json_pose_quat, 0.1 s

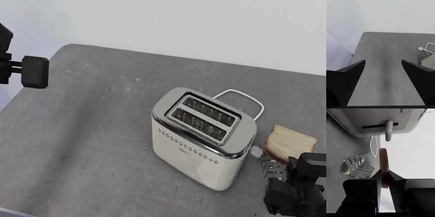R 337 -323 112, 97 13 -19, 19 0 98, 7. L 352 317 282, 77 3 -64, 3 -100 -1, 86. Camera -31 -80 630, 68 13 -72, 19 -98 0
{"right": {"position": [0.337, -0.323, 0.112], "rotation": [0.413, 0.517, 0.572, 0.484], "gripper": 0.007}, "left": {"position": [0.352, 0.317, 0.282], "rotation": [0.010, -0.905, -0.013, -0.425], "gripper": 0.086}}

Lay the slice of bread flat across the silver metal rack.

{"right": {"position": [0.336, -0.318, 0.103], "rotation": [0.409, 0.513, 0.576, 0.487], "gripper": 0.000}, "left": {"rotation": [0.010, -0.905, -0.013, -0.426]}}
